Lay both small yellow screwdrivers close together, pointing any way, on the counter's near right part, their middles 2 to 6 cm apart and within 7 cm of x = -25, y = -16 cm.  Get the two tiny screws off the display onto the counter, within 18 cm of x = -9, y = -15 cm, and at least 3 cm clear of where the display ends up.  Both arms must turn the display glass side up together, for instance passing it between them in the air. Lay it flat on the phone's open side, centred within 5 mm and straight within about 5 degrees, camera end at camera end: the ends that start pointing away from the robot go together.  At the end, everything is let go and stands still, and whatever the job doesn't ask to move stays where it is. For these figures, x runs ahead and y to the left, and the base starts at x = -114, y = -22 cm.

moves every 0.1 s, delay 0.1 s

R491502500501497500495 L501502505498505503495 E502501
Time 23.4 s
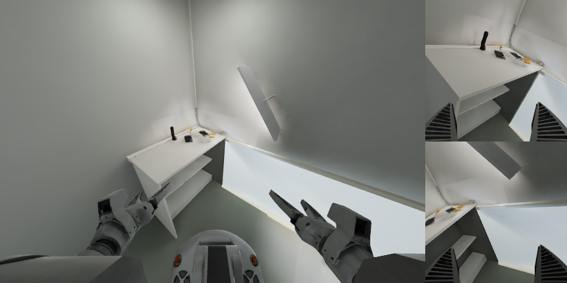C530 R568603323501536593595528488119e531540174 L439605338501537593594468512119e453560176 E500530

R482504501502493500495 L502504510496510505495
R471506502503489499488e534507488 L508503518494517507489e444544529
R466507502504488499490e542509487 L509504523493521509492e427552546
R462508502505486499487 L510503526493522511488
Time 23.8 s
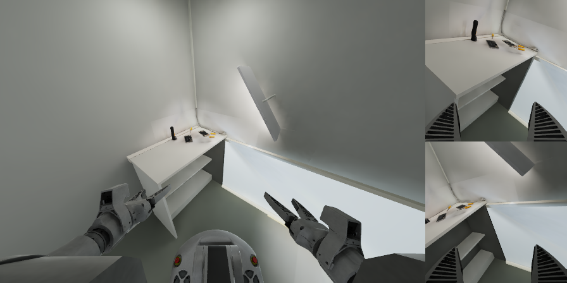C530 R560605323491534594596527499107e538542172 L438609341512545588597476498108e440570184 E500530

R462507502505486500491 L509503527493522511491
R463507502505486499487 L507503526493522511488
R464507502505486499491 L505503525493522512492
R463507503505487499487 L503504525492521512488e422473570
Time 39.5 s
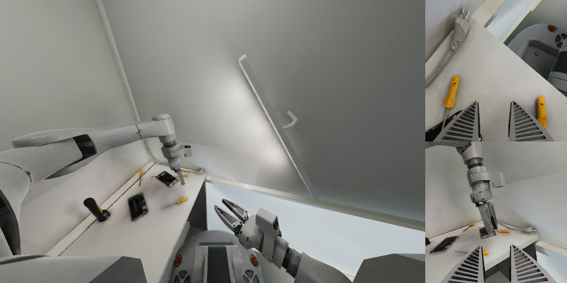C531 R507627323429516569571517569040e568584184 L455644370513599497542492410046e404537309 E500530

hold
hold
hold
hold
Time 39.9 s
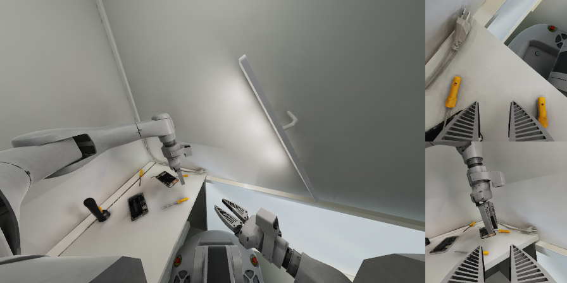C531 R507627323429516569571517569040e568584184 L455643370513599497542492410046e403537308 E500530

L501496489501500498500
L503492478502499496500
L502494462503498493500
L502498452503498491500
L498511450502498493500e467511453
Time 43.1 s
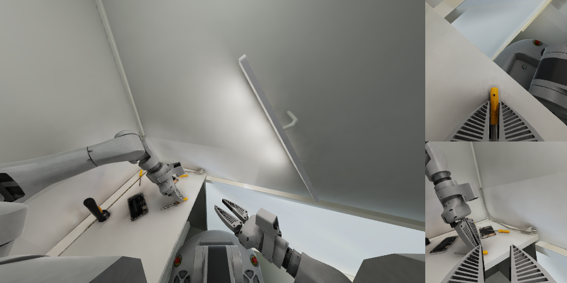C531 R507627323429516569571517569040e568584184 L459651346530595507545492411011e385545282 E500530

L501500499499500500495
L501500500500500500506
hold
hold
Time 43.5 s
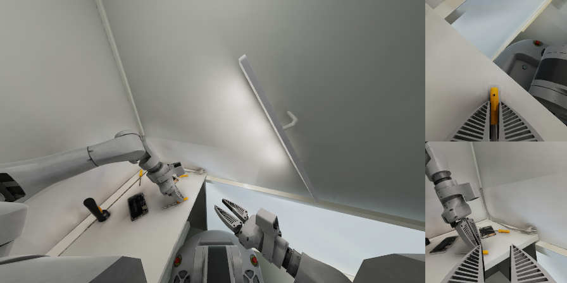C531 R507627323429516569571517569040e568584184 L459651346530595507545492411011e385545282 E500530

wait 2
L500491499
L500482500
L499476498500506500500
L497474496500511500500
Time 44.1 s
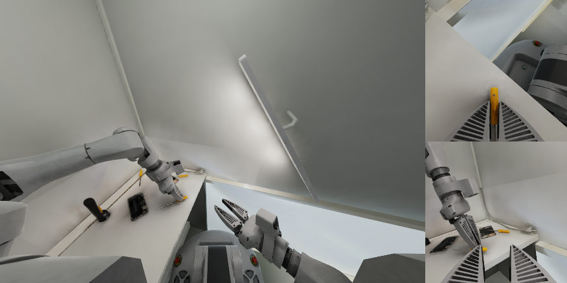C531 R507627323429516569571517569040e568584184 L459647345530595506544492410011e384543282 E500530

L495481497502518500500
L494491496502523500500
L495494494501525499500
L494495493501525499500
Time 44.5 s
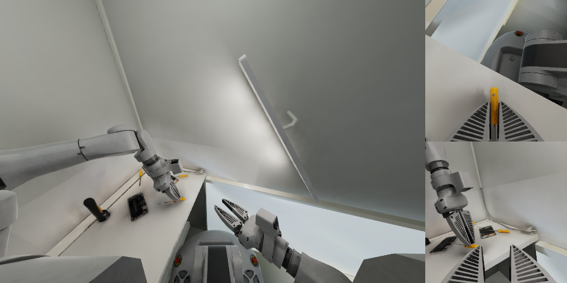C531 R507627323429516569571517569040e568584184 L457642340530595496513492401011e383537281 E500530

L494500492501524499500
L494505492501522500500
L496515496501513500500
L500523499500505499500
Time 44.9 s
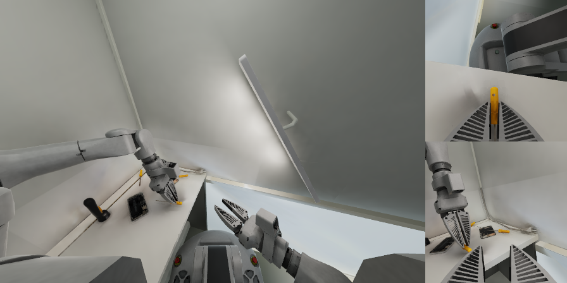C531 R507627323429516569571517569040e568584184 L454644337529595489487493401011e383536281 E500530

L501521499
L501514499
L501507500500500500517e501497504
L500503500500500500517e501495503
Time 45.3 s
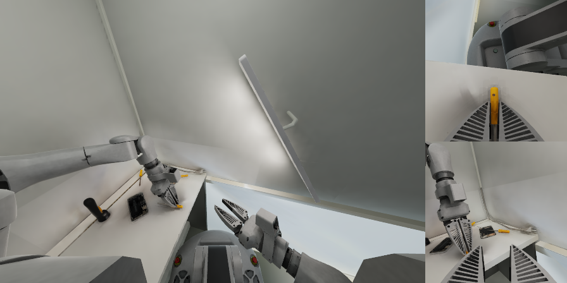C531 R507627323429516569571517569040e568584184 L454651337529595488485492402014e384538282 E500530

L501496505501500500510
L501498502
hold
hold
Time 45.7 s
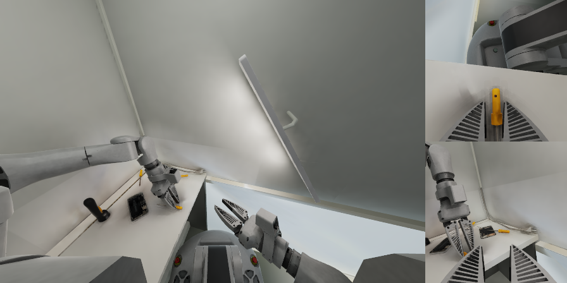C531 R507627323429516569571517569040e568584184 L454651337529595488485492401026e384537283 E500530

hold
L501491500
L501482500
L500474509502499501505
L499470517503497503505
L498482535504493506506
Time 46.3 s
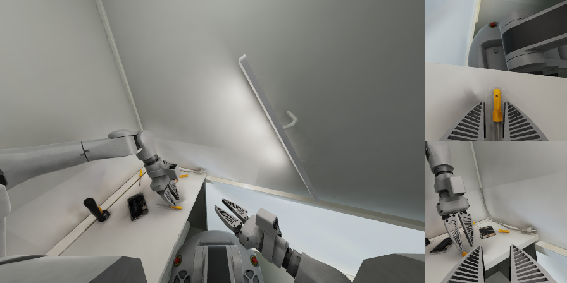C531 R507627323429516569571517569040e568584184 L454642340527596489487493401030e385536285 E500530

L497496552507490509505
L499502557507490509507
L501501557507490509505e527496539
L501501558507490509507e531491540
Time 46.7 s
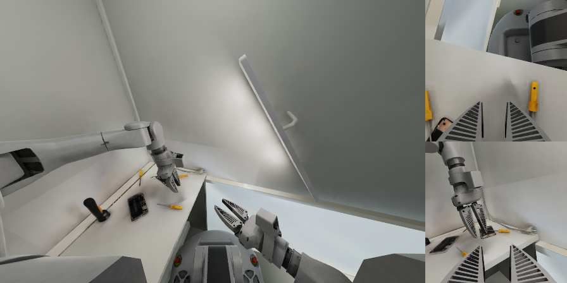C531 R507627323429516569571517569040e568584184 L452643357517599499500499400036e390536294 E500530

L501494565509489509505
L501496556508491509505
L501499545506493508500
L502499533504495505500
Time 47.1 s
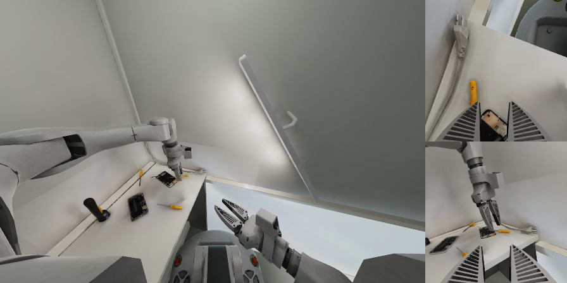C531 R507627323429516569571517569040e568584184 L451643379503599510513509401042e402534308 E500530

L502499524503496503500e520488515
L500500512502498502500e511488508
L500493510
L500497503
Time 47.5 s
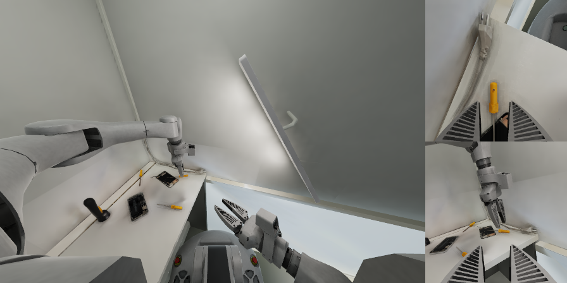C531 R507627323429516569571517569040e568584184 L451644387498599513517513402043e409532313 E500530

hold
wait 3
L500506501500500500495
L500512501500500500495
L501516500500501500492
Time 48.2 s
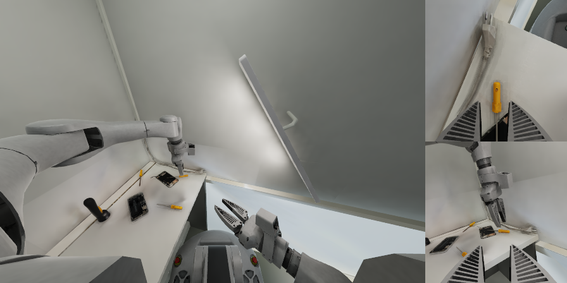C531 R507627323429516569571517569040e568584184 L451644388498599514518514403040e410532314 E500530

L502516500499501499492e504501502
L502513500499501499494e504498503
L501505504
L501504502
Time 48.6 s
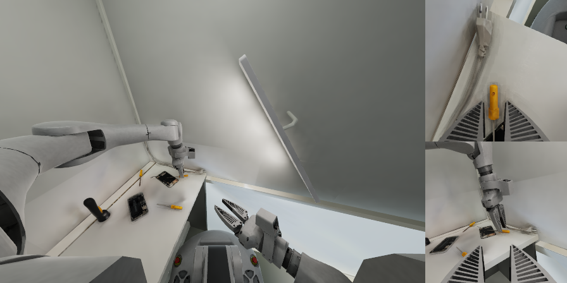C531 R507627323429516569571517569040e568584184 L451650388499599513517513402030e411533314 E500530

L501504500
L501504499500500500495
L502502499500500500495
L501502498500500500492
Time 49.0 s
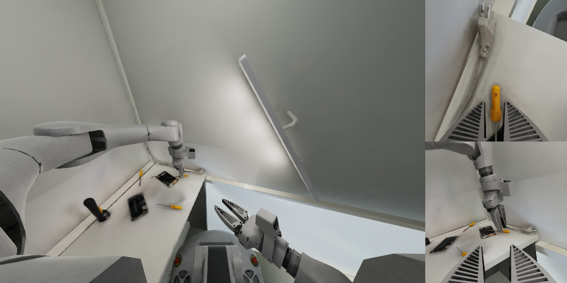C531 R507627323429516569571517569040e568584184 L451651389498599514517514402025e411533315 E500530

L501501499500501500492
L501501499500500500492
L501501499500500500492
L500501499500500500493
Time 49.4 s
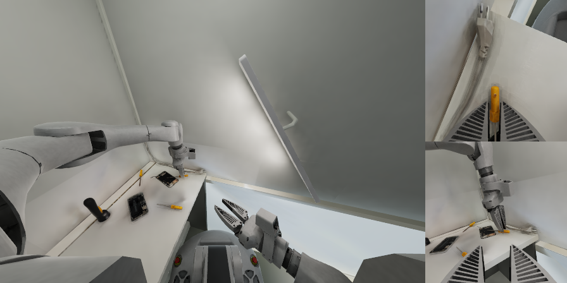C531 R507627323429516569571517569040e568584184 L451651388498599514517514402015e411534315 E500530

L500500500500500500494
L500500500500500500495
L500500500500500500495
L500500500500500500495
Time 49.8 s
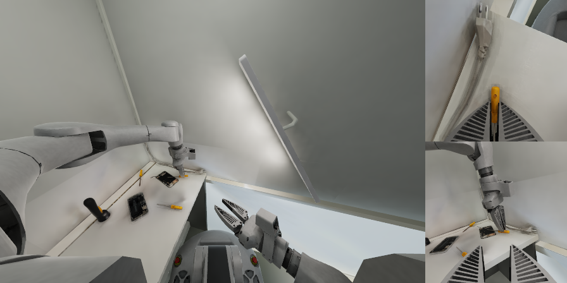C531 R507627323429516569571517569040e568584184 L451651388498599513517514402009e411534315 E500530

L500500500500500500506
hold
hold
hold
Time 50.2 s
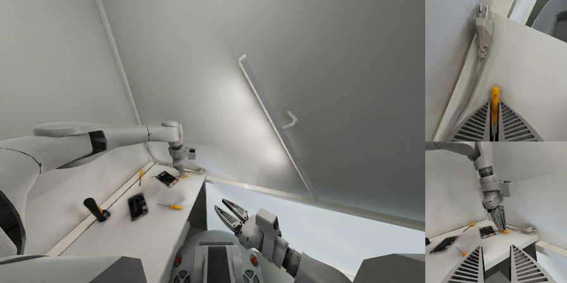C531 R507627323429516569571517569040e568584184 L451651388498599513517514402009e411533315 E500530

L500490500
L500481500
L500475490500503500500
L501474477500506500500
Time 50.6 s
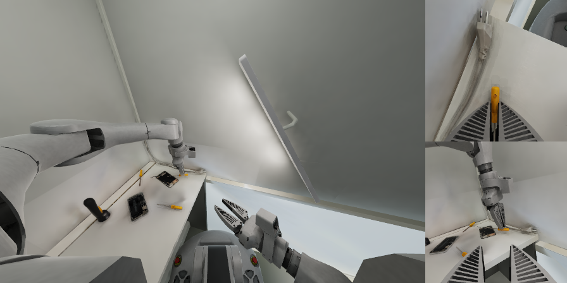C531 R507627323429516569571517569040e568584184 L452646386499599513515513402009e409531313 E500530

L502483461501509500500
L502493450501511501500e472487477
L502499444501512501500e474489476
L504495447501512500500
